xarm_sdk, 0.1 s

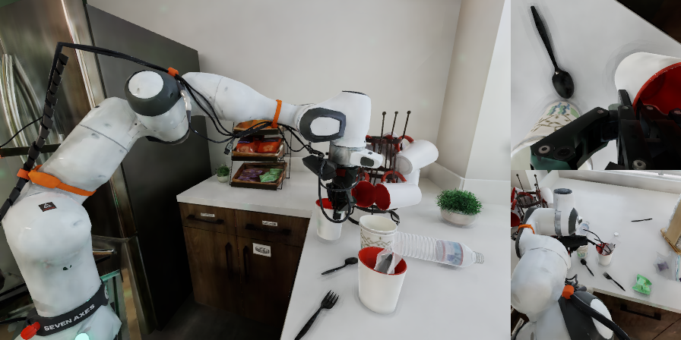R 649 -241 116, -2 8 -100, 47 88 6, 5. Camera 130 -565 426, 56 79 -27, 81 -59 -5
arm.set_servo_cartesian([649.2, -240.6, 115.9, 176.5, -2.9, 152.1])
arm.set_gripper_position(48)

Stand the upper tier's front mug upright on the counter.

arm.set_servo_cartesian([647.0, -239.4, 116.6, 176.2, -2.9, 152.1])
arm.set_gripper_position(0)
